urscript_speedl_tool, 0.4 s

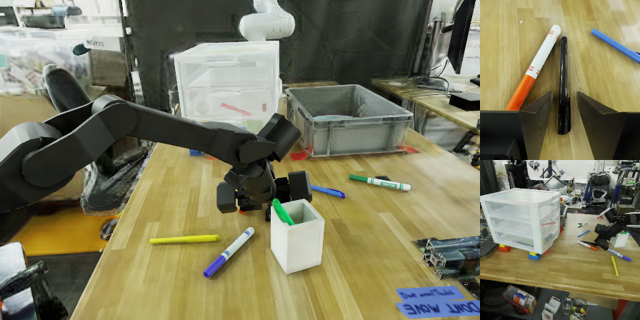R 45 383 542, 21 81 55, 98 -18 -11, 31. Camera 401, -2 45 90, 100 5 0

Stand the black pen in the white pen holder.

speedl(in_tool([0.001, -0.001, 0.005, 0.02, 0.03, 0.01]), a=5)
rq_move(255)
